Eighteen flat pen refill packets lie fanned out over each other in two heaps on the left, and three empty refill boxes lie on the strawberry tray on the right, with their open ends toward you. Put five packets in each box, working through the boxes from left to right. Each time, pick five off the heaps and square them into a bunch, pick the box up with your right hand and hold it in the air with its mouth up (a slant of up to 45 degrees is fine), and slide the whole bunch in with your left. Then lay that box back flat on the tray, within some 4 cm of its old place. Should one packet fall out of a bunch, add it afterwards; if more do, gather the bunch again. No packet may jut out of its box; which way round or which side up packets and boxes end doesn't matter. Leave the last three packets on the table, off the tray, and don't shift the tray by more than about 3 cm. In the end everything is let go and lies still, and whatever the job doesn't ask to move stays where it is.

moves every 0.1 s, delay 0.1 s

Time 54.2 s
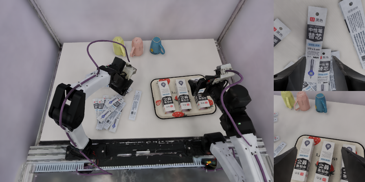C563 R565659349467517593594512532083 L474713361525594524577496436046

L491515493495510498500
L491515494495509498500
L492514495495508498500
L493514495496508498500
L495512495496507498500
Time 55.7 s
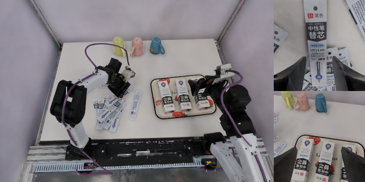C563 R565659349467517593594512532083 L471718360530594516568490427046

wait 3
L500502502
L499505502500500499500
L498508502
L498508502
L499509502
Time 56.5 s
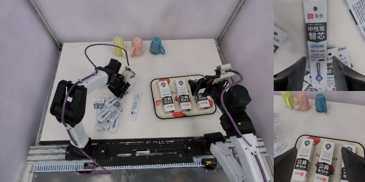C563 R565659349467517593594512532083 L470719361531594516568490427046

L500511501
L500512500
L499513499
L500509500
L500507501
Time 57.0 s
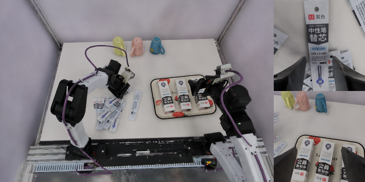C563 R565659349467517593594512532083 L470722361531594517568490427046

L500505500
L500505500
L499505499
L499505499
L499505499
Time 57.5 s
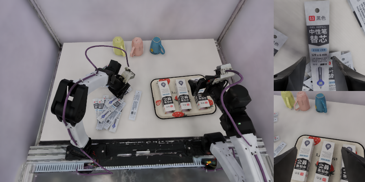C563 R565659349467517593594512532083 L470722361531594516568490427046

L499503499
hold
hold
L500500500499500500482
L500500500499500500482
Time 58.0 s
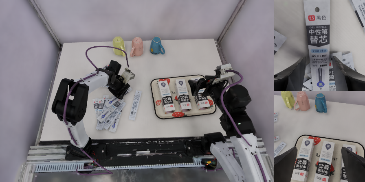C563 R565659349467517593594512532083 L470723361531594516568490427043

L500500500499500500486
L500499500500500500495
L500498501500500500495
L500498500500500500495
L500498501500500500505
hold
L501498501
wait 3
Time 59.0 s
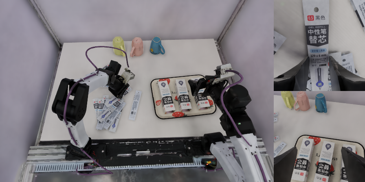C563 R565659349467517593594512532083 L470723361531594515568489427034

hold
hold
hold
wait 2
L500481500
L500462500
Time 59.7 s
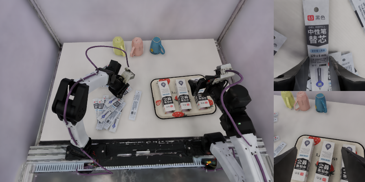C563 R565659349467517593594512532083 L470723361531594515568489427034

L507457496501493501500
L513458490502486502500
L521470480502479503500
L528481474502475505500
L532490474503472505500
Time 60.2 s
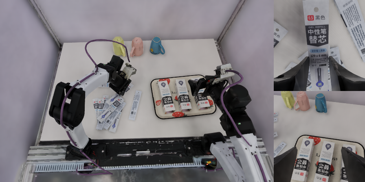C563 R565659349467517593594512532083 L477711358528594519576490435034

L531496475503470505500
L528502477504468505500
L524507481505469505500
L516507489505474504500
L509514494505475504500
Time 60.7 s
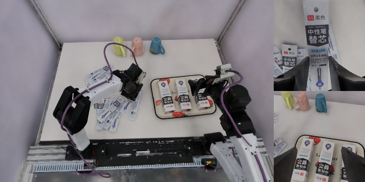C563 R565659349467517593594512532083 L491710348517595525590495457034

L505519499505476504500
L504522500505478504500
L503518499504484503500
L501516501504489502500
L499514504505492502500
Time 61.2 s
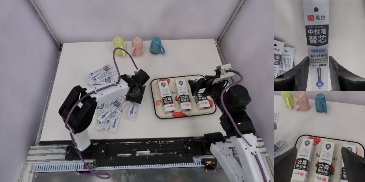C563 R565659349467517593594512532083 L493715347510596528597498475034

L498516504504495502500
L498517503504496502500
L499517502504497502500
L500516503504497502500
L500513503504498502500
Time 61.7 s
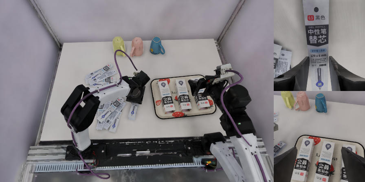C563 R565659349467517593594512532083 L494718347509595529598498478034

L499511503504498502500
L498508502504498502500
L497506501504498502500
L496506501503498502500
L496507500503498502500
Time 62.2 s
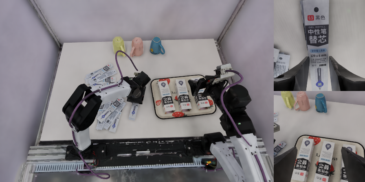C563 R565659349467517593594512532083 L494720348509595530598498478034

L497505500503498502500
L499502501502499501500
L500500502
L500500502
hold
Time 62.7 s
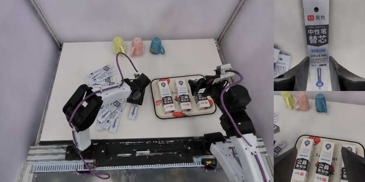C563 R565659349467517593594512532083 L494721348507594532598500479034

hold
hold
hold
L499500500500500500515
L499499500500500500515
L499499500500500500512
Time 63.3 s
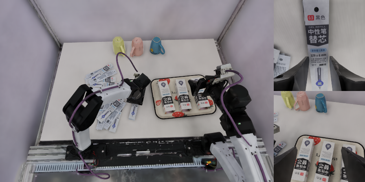C563 R565659349467517593594512532083 L494721348507594532598500479047

hold
L500480500
L500462499
L491459506500504500500
L484458516502508499500
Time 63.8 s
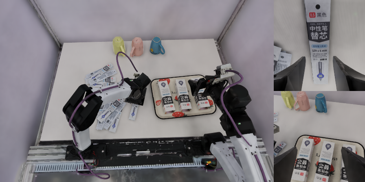C563 R565659349467517593594512532083 L494718348505595531598501479048

L474467521502513499500
L467477523501515501500
L467484524500518501500
L469486523501520500500
L470486523501521499500
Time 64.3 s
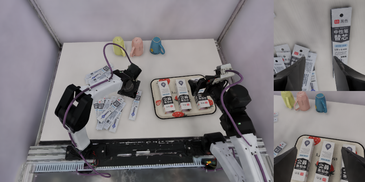C563 R565659349467517593594512532083 L481713357507595531595504469048

L470486525502522499500
L470487526502522498500
L471488528503522498500
L471488530503522498500
L473489533503522498500
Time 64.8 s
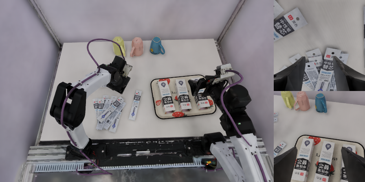C563 R565659349467517593594512532083 L465712365510595529588505452048

L473492534503523498500
L472497531501523498500
L471501527500523499500
L472500527500523498500
L474500527501522498500
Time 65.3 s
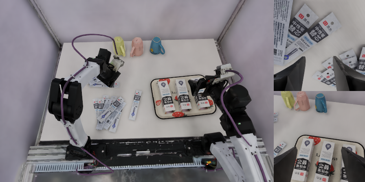C563 R565659349467517593594512532083 L451712377515595529577507437048

L476500526501522498500
L486499517500518498500
L489500515500517497500
L491500512500516497500
L490500514500515497500
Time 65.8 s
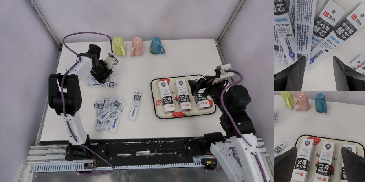C563 R565659349467517593594512532083 L442715385519595526565508424048

L492499511500511497500
L495500509500509497500
L499500506499508496500
L500500506499507496500
L499501507499506496500
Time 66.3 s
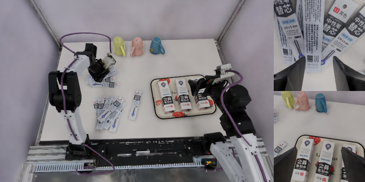C563 R565659349467517593594512532083 L438717388520595525559509419048

L499500506500505496500
L500500506500505496500
L500500507500505496500
L501498507500504496500
L503497505500504496500
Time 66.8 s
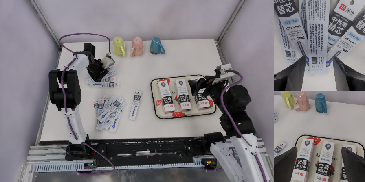C563 R565659349467517593594512532083 L435719390520595524556509418048

L504495503500503496500
L505494502500503496500
L505494502500502495500
L505494502500502495500
L505495502500502496500
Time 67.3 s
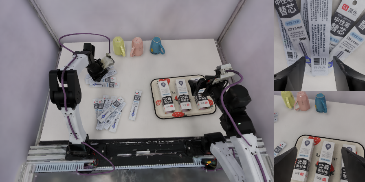C563 R565659349467517593594512532083 L436718390522595524556508417048

L503498500499502497500
L502500498
L501502498
L500501498
hold
